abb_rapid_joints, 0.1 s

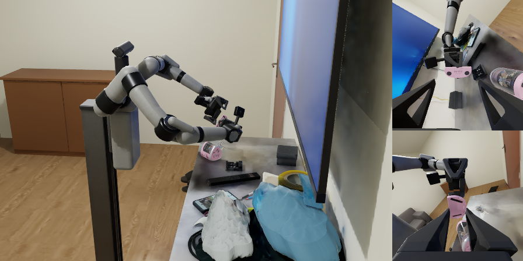R joints -45 23 -52 -79 57 17 -75, 419 111 190, -42 91 -1, 81 37 -47, 32. L joints -36 81 -50 -105 -9 -56 -3, 399 165 209, 30 -93 -22, -50 5 -86, 88. Camera 467 -1758 836, -9 94 -34, 100 9 0
T_ROB_R: MoveAbsJ [-45.1,23.1,-52.3,-79.4,57.3,17.4,-75.0], vmax, fine, tool0;
T_ROB_R: g_MoveTo 32.3;
T_ROB_L: MoveAbsJ [-35.9,81.1,-50.4,-104.9,-8.5,-56.1,-2.5], vmax, fine, tool0;
T_ROB_L: g_MoveTo 88.3;

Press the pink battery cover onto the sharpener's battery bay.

T_ROB_R: MoveAbsJ [-45.3,22.9,-52.0,-79.7,57.7,17.5,-74.7], vmax, fine, tool0;
T_ROB_R: g_MoveTo 24.6;
T_ROB_L: MoveAbsJ [-32.9,81.5,-46.6,-107.2,-7.3,-55.3,-4.1], vmax, fine, tool0;
T_ROB_L: g_MoveTo 89.6;
